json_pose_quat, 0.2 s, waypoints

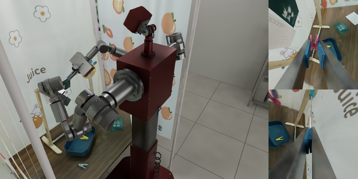R 543 63 445, 43 62 -65, 86 -7 50, 1. L 456 205 386, 38 -52 -76, -93 -24 -30, 14. Camera -437 756 1142, 46 -68 -58, -83 -56 0
{"right": {"position": [0.543, 0.063, 0.445], "rotation": [0.052, -0.604, -0.680, -0.412], "gripper": 0.001}, "left": {"position": [0.456, 0.205, 0.386], "rotation": [0.079, 0.712, -0.613, 0.334], "gripper": 0.014}}

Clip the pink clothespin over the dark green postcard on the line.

{"right": {"gripper": 0.000}, "left": {"position": [0.463, 0.195, 0.395], "rotation": [0.089, 0.688, -0.631, 0.346], "gripper": 0.008}}
